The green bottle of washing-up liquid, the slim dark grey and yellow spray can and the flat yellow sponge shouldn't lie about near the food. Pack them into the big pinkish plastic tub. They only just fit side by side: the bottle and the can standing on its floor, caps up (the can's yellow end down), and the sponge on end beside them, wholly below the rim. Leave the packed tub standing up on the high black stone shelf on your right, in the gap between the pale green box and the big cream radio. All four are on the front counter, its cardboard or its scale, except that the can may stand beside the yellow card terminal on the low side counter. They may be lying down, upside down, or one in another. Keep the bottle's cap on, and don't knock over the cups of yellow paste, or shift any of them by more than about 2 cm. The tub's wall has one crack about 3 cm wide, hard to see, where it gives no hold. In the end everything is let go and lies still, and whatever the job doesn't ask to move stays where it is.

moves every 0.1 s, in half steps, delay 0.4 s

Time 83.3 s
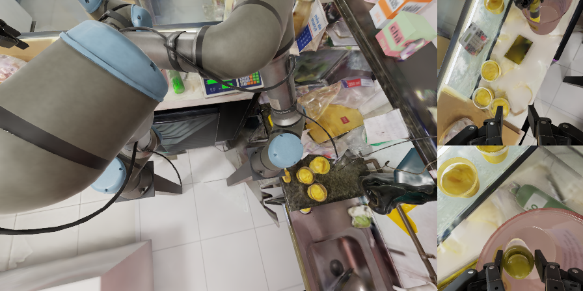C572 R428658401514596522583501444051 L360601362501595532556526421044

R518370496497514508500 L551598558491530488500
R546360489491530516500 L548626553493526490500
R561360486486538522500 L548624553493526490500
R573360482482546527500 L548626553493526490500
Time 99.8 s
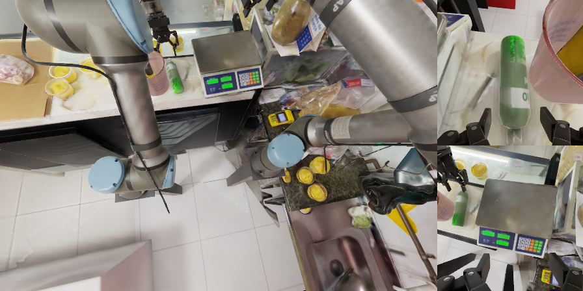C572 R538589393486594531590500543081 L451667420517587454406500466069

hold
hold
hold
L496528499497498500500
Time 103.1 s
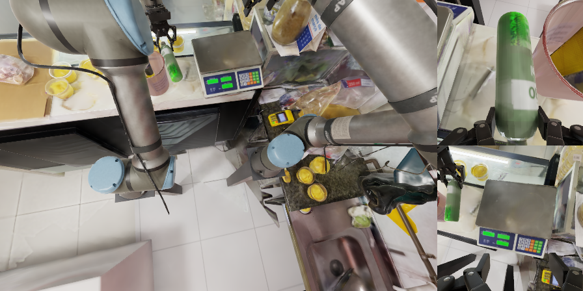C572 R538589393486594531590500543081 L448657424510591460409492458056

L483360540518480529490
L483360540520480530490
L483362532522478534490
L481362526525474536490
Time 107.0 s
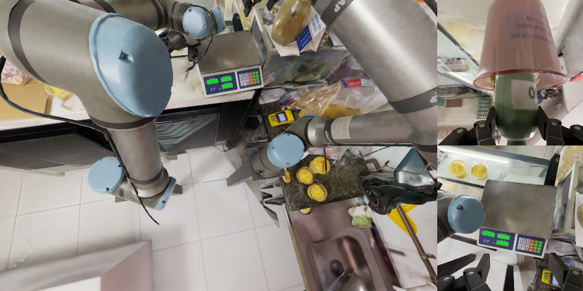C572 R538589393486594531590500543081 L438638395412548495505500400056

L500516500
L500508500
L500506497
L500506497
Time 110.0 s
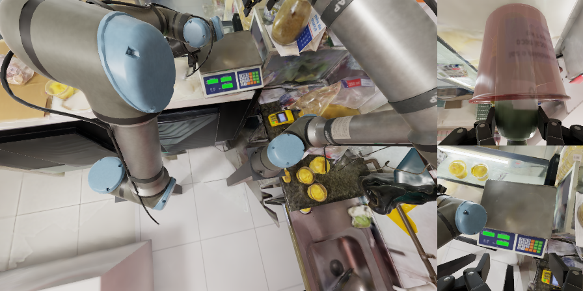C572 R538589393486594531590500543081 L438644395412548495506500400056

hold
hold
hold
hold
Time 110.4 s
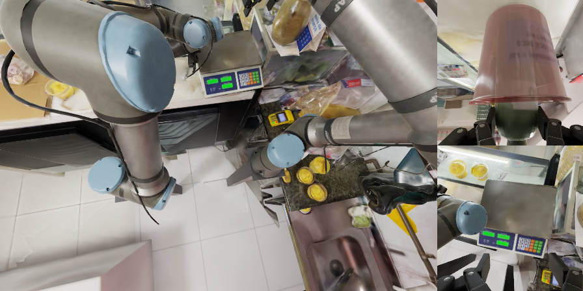C572 R538589393486594531590500543081 L438645395412548495505500400056

R500500500500500500460 L500498500500500500515
R500500500500500500460 L500498500500500500515
R500500500500500500460 L500498500500500500515
R500500500500500500467 L500498500500500500513
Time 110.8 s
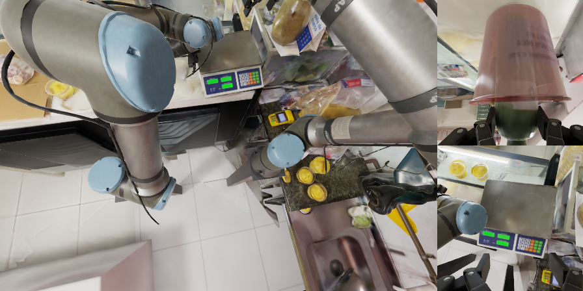C572 R538589393486594531590500543081 L438645395412548495505500400056

R500500500500500500481 L500466500
R500500500500500500492 L500434500
L498398499
L497390498501498498500
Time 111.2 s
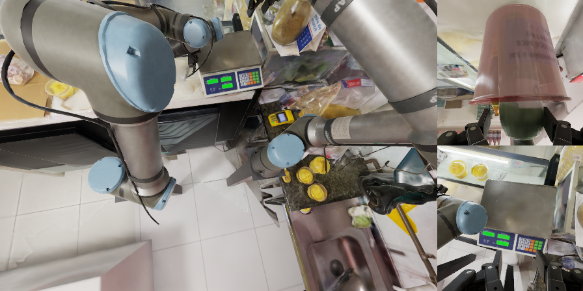C572 R538589393486594531590500543044 L438645395412548495505500400071

L458396483511490488500
L423414470520480477500
R479500504497516500500 L388436453527472468500
R460500507495534504500 L382448451529468464500
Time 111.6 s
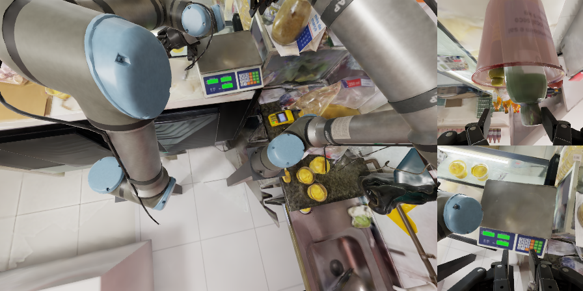C572 R538589393486594531590500543031 L438632395412548495505500400071

R430506513491556506500 L374454445530468463500
R418512516489568504500 L374454448529468464500
R403526520486574505500 L374454448529468464500
R400534520488574506500 L374456448529468464500
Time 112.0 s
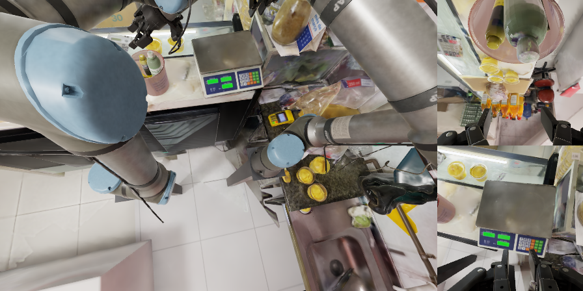C572 R537589393487594531593501537031 L423617389421561491519510402071

R390552520488574506500 L382464451530468463500
R384562521489574504500 L389474454530468463500
R379572522486574505500 L415488466526472469500
R380574523488574506500 L438494473520478477500
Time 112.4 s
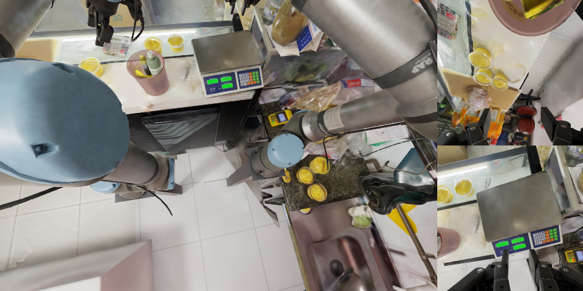C572 R521592396496596528600505495031 L400608379440580490543521412071

R378576523488574506500 L471500488510490487500
R379576522489574504500 L486500495504496495500
R379574522488574506500
R379576522488574506500
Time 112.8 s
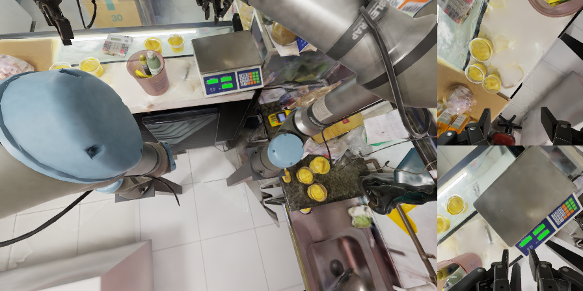C572 R500603400505598520586506449031 L381604372461592496564524427071

R376576522488574506500
R376576522488574506500
R377576520488574506500
R379576522488574506500
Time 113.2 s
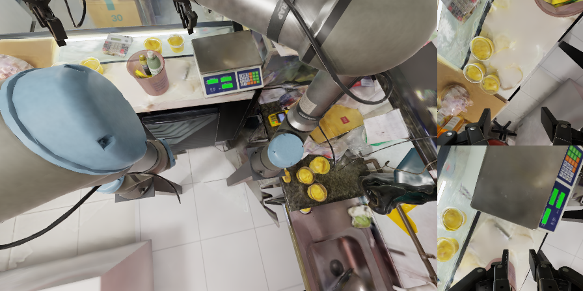C572 R478617404508599510552504415031 L379604371464593497567523429071

R390568517489566504500
R402560517489558504500
R429544512492542504500
R446534509493532502500
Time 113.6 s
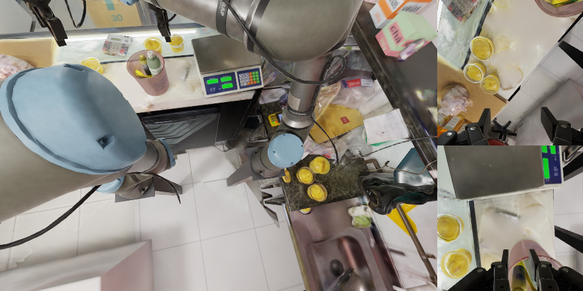C572 R456631409506600498507498400031 L379604371464593497567524429071

R472518504497516500500
R487510500498506499500
hold
hold
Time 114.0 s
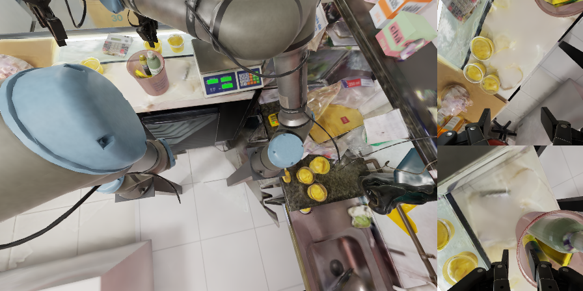C572 R439640412501600491472492404031 L379604371464593497567523429071

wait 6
R500526497
R499552494
R500564493
R500554493
R501540496
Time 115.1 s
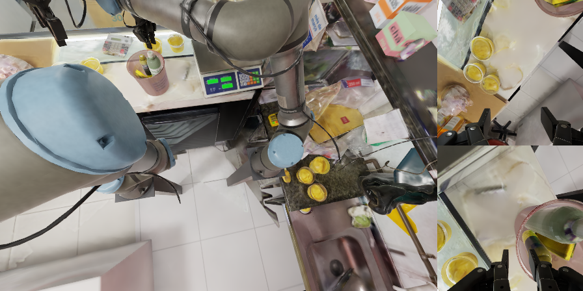C572 R437643412501599490468491406031 L379604371464593497567523429071

R501532496
R501518498
R501510498
hold
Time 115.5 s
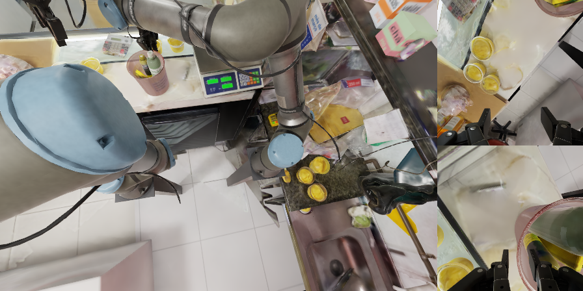C572 R437652411501600490468491406031 L379604371464593497567523429071

hold
hold
R500502500502500501469
R500500500502500501469
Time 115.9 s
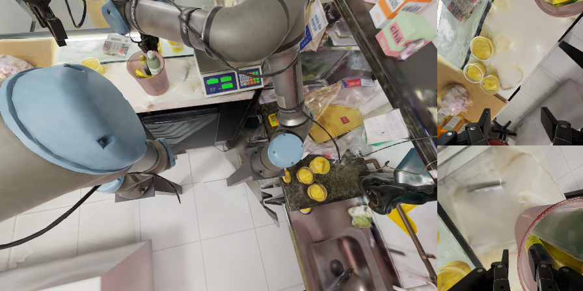C572 R437655411501599490468491406031 L379604371464593497567523429071

R500498500500500500471
R500494500500500500486
R499496502
hold
hold
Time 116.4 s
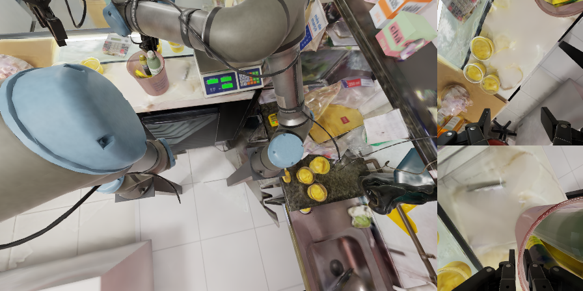C572 R437656410501600490468491406009 L379604371464593497567523429071

hold
R503472500
R503444500
R518428496
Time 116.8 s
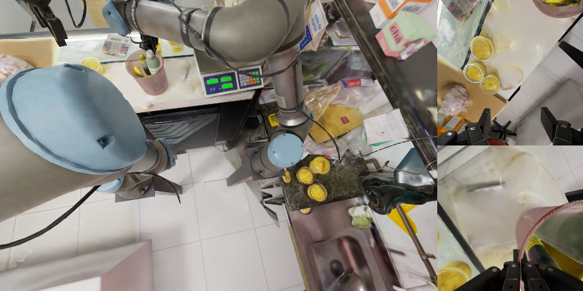C572 R437656411501600490468491406004 L379604371464593497567523429071

R532432494
R567438488
R588442483
R611438476
R618432473500498500497
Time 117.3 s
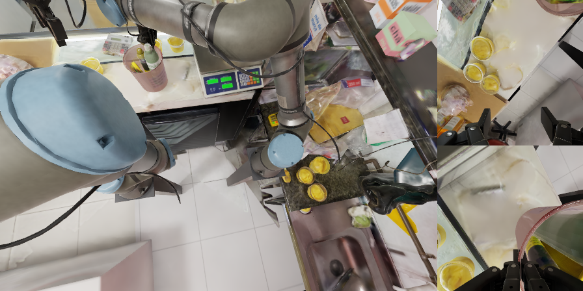C572 R439646410501600490468491406004 L379604371464593497567523429071

R625428473
R626428475500496500497
R625430473
R626430472
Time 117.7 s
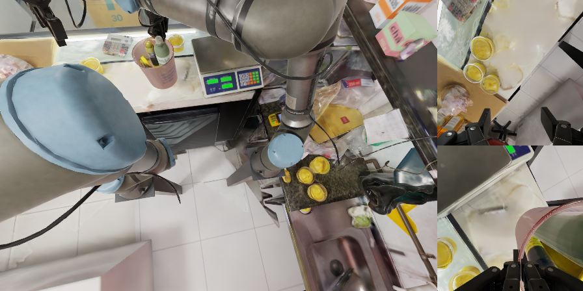C572 R455635406501600490468491406004 L379604371464593497567523429071

R625430473
R625430473500498500497
R625430473
R626430472500496500497
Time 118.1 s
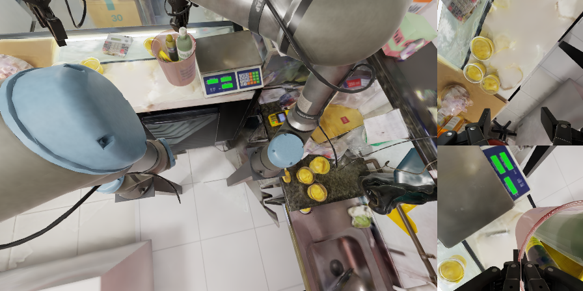C572 R478622401501600491470491405004 L379604371464593497567523429071

R626430472
R626430472
R625430473500498500497
R625430473
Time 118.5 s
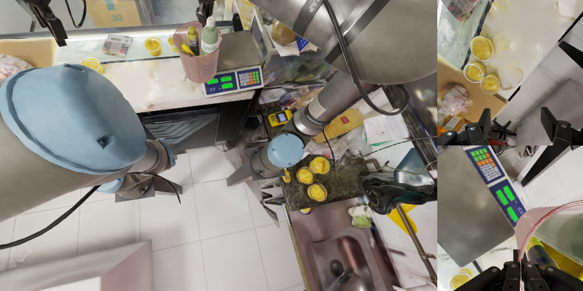C572 R501609396501600491471491405004 L379604371464593497567523429071

R625428473
R625428473500498500497
R625428473
R623428472
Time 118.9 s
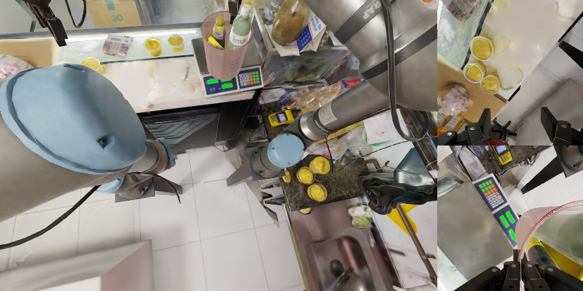C572 R524596391501600490473491404004 L379604371464593497567523429071

R623428472500498500497
R625428473
R625428473500496500497
R625428473
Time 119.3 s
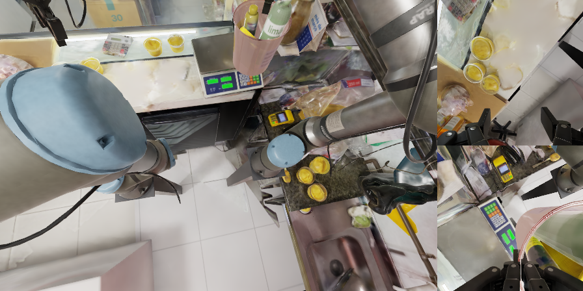C572 R547582386501600490474491404004 L379604371464593497567523429071

R626432472500496500497
R628436473500496500497
R632448471500492500497
R633456472500490500497
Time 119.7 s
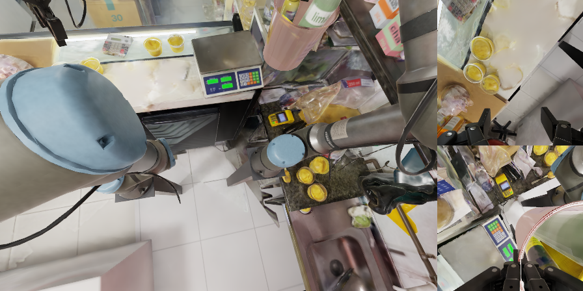C572 R570569381501600490475491403004 L379604371464593497567523429071

R639470471500484500497
R640478470500480500497
R643494469498476499497
R643504469498474499497
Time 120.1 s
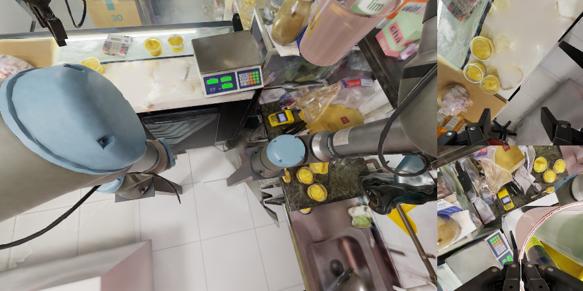C572 R594558376501600491479491403004 L379604371464593497567523429071

R639518471500472500497
R633524472500470500497
R612532477500472500497
R597532480497474500497
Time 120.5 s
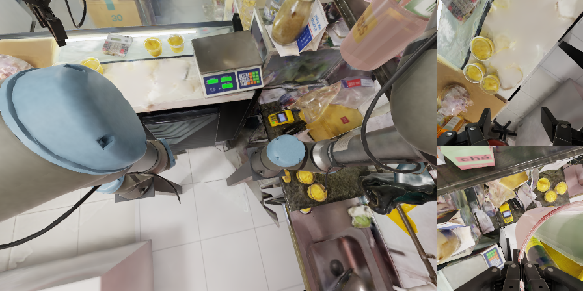C572 R617554371502600491490492401004 L379604371464593497567523429071

R571528486499480502497
R558522489500484500497
R529512494500492500497
R514506498
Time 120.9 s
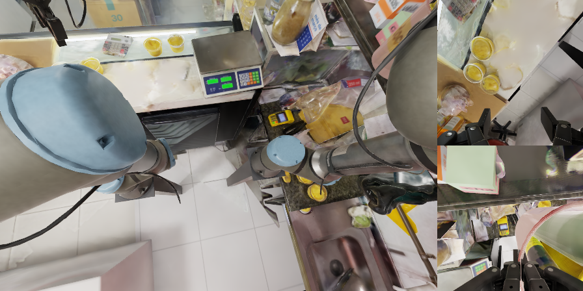C572 R643559365504600492510492401004 L379604371464593497567523429071

hold
hold
hold
R521502506
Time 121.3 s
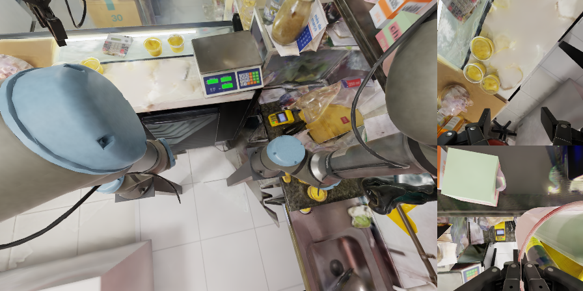C572 R652562363505600492519491402004 L379604371464593497567523429071

R538504509
R570508513
R584508515
R600508517
R601508518
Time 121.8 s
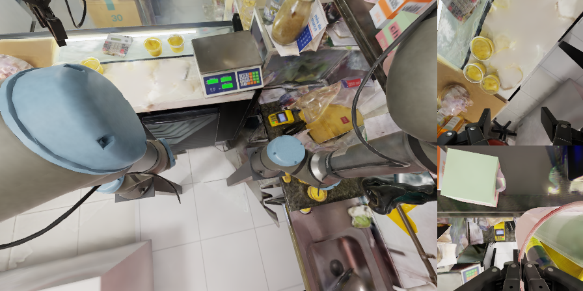C572 R654562364505600492519491402004 L379604371464593497567523429071

R603510520499500502497
R603510520
R592512517
R586512515
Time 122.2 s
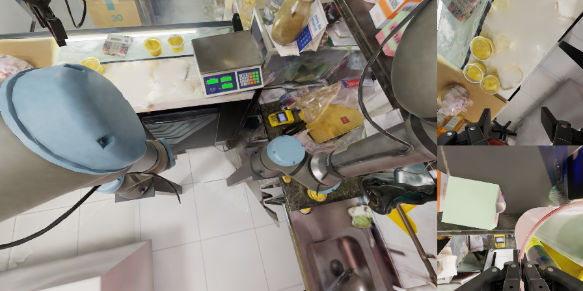C572 R669563366505600492519491402004 L379604371464593497567523429071

R556524509
R534534505
R509540502
R504534498
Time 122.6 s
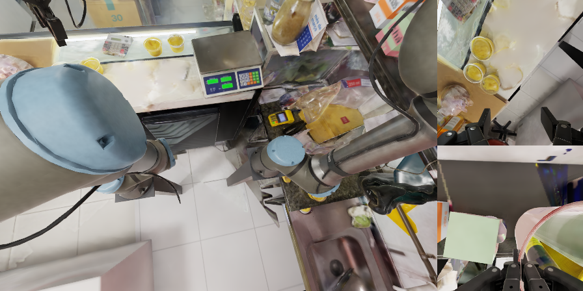C572 R687565370504600491519491402004 L379604371464593497567523429071

R500526497
R500520497
R501510498
R500504497
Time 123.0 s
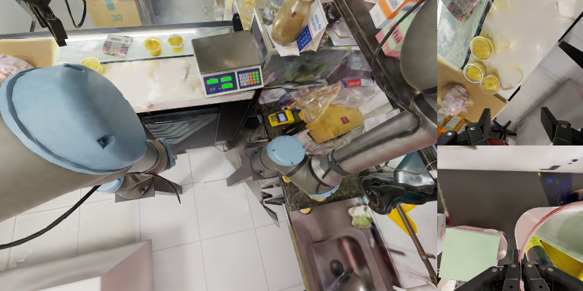C572 R693571371504600491519491402004 L379604371464593497567523429071

hold
hold
hold
hold
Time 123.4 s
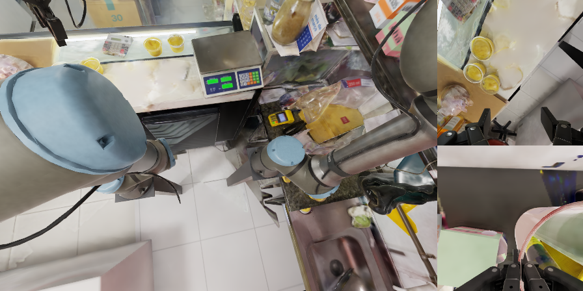C572 R693574371504600491519491402004 L379604371464593497567523429071

hold
R500502500
R500504500
hold
R500502500
R500504500
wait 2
R500502500
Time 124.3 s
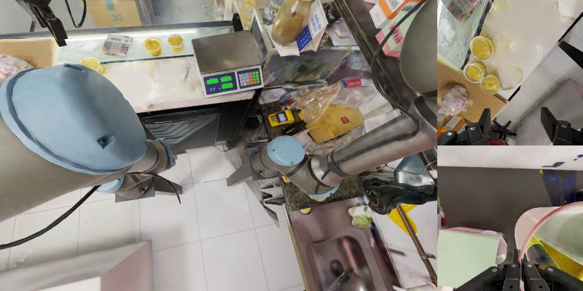C572 R693575371504600491519491402004 L379604371464593497567523429071

R500504500
R500506500
R500504500
R500504500
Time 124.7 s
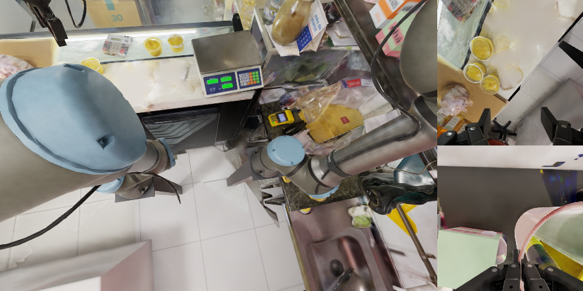C572 R693575371504600491519491402004 L379604371464593497567523429071

R500504500
R500506500
R500500500
hold
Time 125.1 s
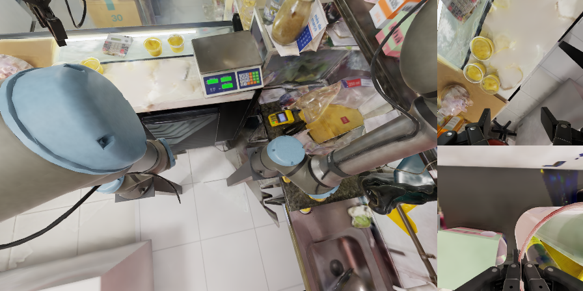C572 R693576371504600491519491402004 L379604371464593497567523429071

hold
hold
hold
hold
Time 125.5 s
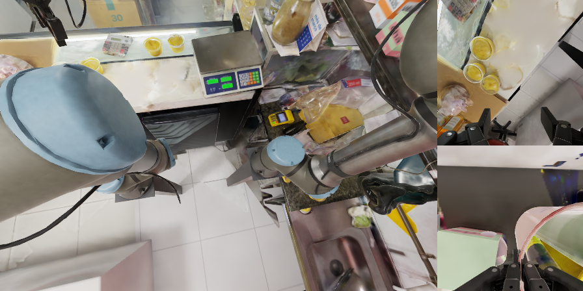C572 R693576370504600492519491402004 L379604371464593497567523429071

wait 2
R500498500500500500522
R500498500500500500522
R500498500500500500522
R500502500500500500510
R500472500
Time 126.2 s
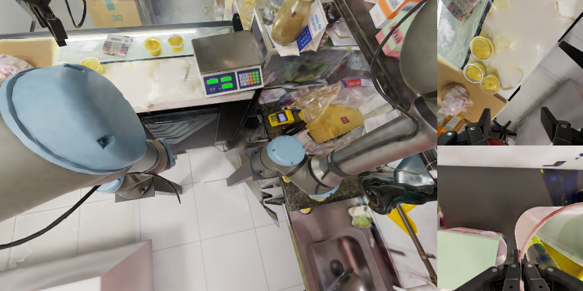C572 R693576371504600491519491402004 L379604371464593497567523429071

R499442502
R471418506
R441420508
R402442514
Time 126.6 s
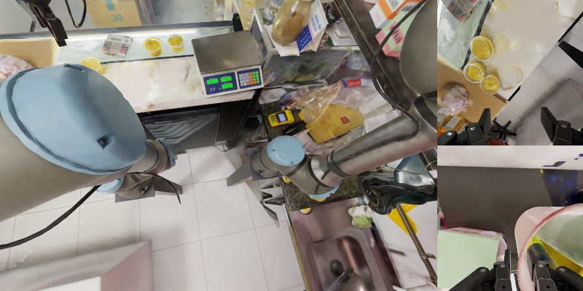C572 R693575371504600491519491402026 L379604371464593497567523429071

R384462515
R384480515
R399482514
R424486511
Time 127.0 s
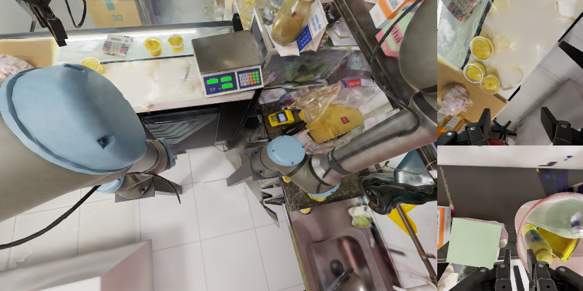C572 R687563372504600491519490402026 L379604371464593497567523429071

R442490507
R470494503
R487496500
hold
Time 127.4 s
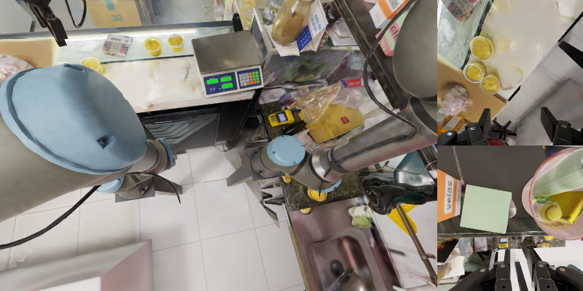C572 R667558374504600491519491402026 L379604371464593497567523429071

hold
hold
hold
hold
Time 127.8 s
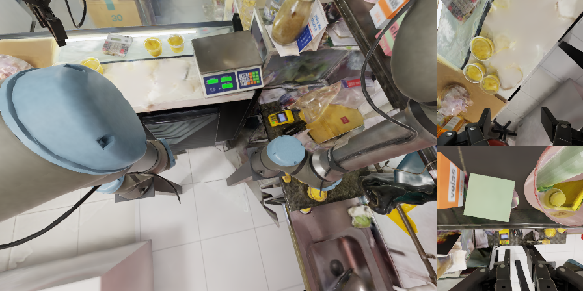C572 R662557375504600491519491402026 L379604371464593497567523429071

hold
hold
hold
hold
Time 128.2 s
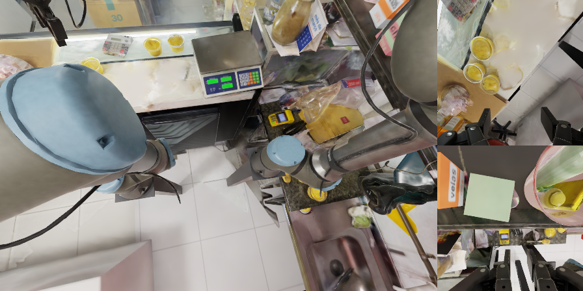C572 R662557375504600491519491402026 L379604371464593497567523429071

hold
hold
hold
hold
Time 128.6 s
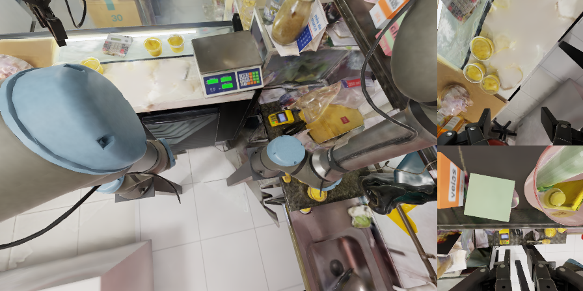C572 R662557375504600491519491402026 L379604371464593497567523429071

hold
hold
hold
hold
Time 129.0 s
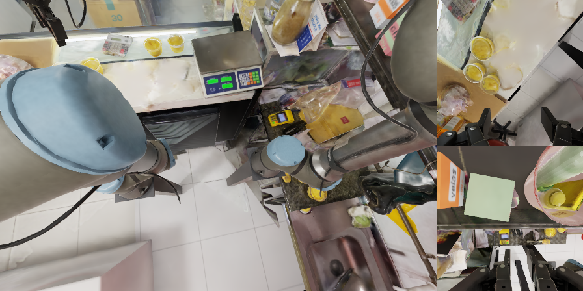C572 R662557375504600491519491402026 L379604371464593497567523429071

done
